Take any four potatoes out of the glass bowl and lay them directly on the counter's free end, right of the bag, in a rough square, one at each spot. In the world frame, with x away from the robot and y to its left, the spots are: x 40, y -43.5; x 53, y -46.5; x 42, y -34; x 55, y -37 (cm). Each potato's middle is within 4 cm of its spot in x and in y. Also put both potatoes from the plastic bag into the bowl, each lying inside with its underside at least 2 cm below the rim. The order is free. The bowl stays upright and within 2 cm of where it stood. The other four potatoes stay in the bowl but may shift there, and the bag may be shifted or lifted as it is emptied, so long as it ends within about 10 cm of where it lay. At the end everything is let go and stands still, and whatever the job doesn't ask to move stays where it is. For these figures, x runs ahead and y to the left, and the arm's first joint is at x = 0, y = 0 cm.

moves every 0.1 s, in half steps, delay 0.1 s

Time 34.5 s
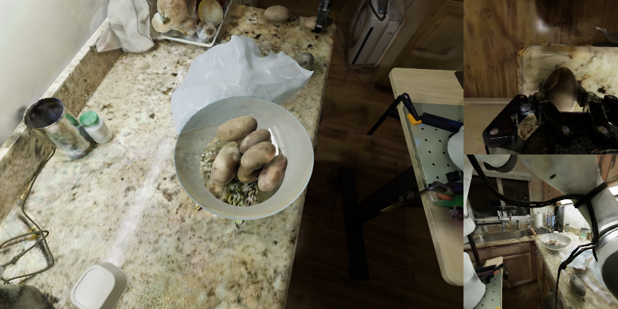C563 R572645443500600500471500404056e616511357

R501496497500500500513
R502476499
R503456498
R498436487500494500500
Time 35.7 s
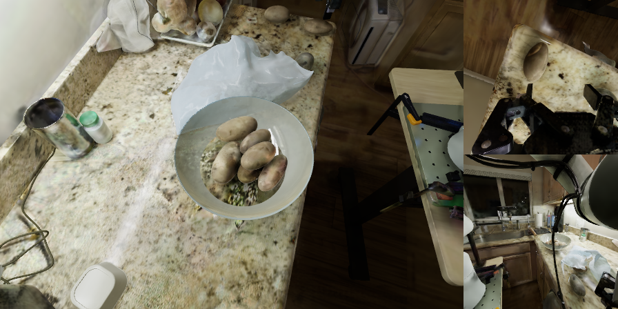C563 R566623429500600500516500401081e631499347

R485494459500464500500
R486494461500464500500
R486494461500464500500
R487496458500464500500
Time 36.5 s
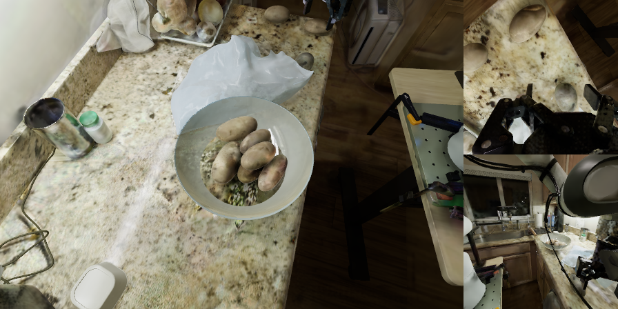C563 R559621412500600500565500424081e635496343

R492500474500480500500
R494500480500484500500
R491500475500484500500
R492502477500486500500
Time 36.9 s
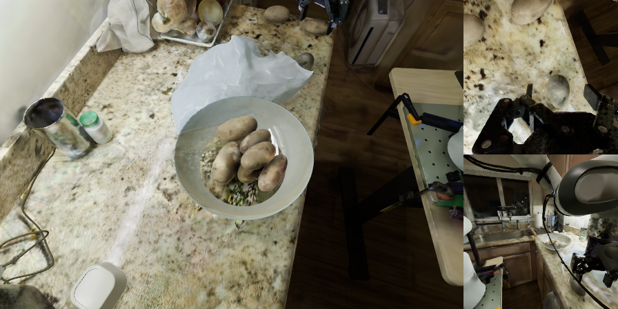C563 R557621407500600499574500433081e636496341

R495502482502488499500
R496500486503490501500
R497500485501492502500
R499500488
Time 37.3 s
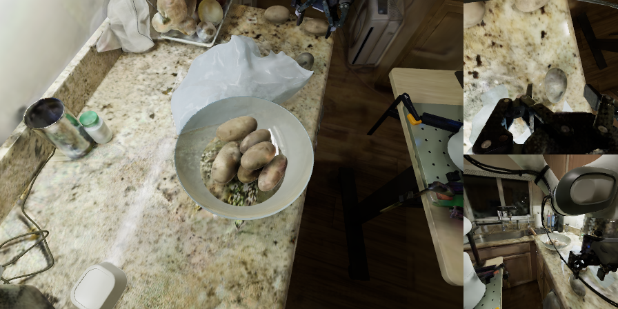C563 R555621403499600500580500440081e637495341

R499502491
R494500487500498500500
R494502487
R499500491
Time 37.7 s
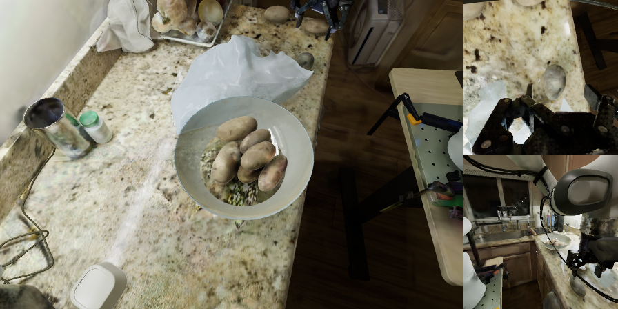C563 R554621401499600500581500441081e637495340

R503500498
hold
hold
hold
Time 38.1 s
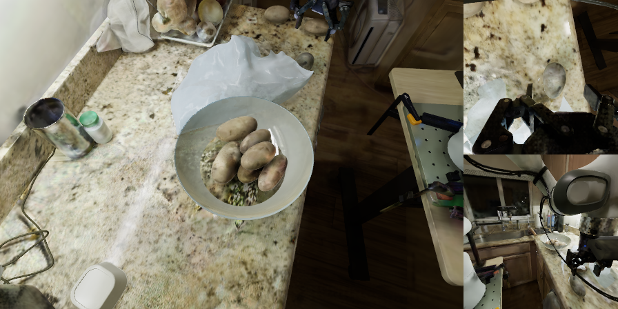C563 R554621401499600500581500441081e637495340

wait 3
R494522492502498499500
R491540482
R488556479500496500500
R488552482
R491548487500498500500
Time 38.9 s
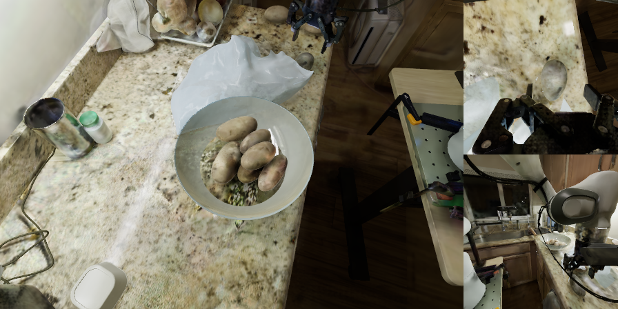C563 R553629397500600500582500443081e633497340

R492546488
R494530492
R496526498
R497524499
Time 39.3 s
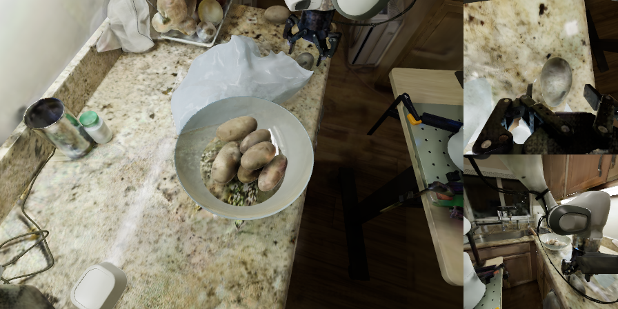C563 R552637395500600501582500443081e627499341

R498532501
R498522501
R498514501
R497512499
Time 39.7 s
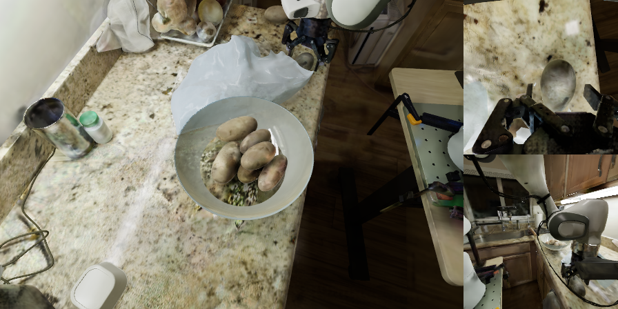C563 R552641395501600501582500443081e625501342

R497518499
R497518499
R498514501
R498512501
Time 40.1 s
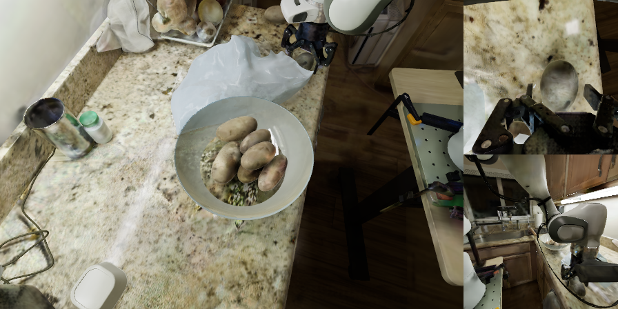C563 R552644395501600501582500443081e623502342

R498510501497498499460
R497506499497498499460
R496502501498500501460
R497502499500500500460
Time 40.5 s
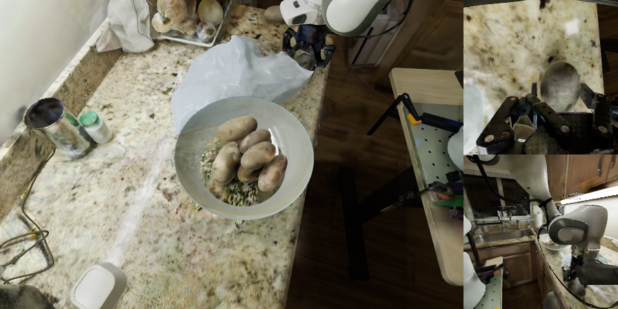C563 R552645395501600500583500444059e622502343

R499502498500500500460
R499502498500500500460
R500502500500500500460
R500480500500500500460
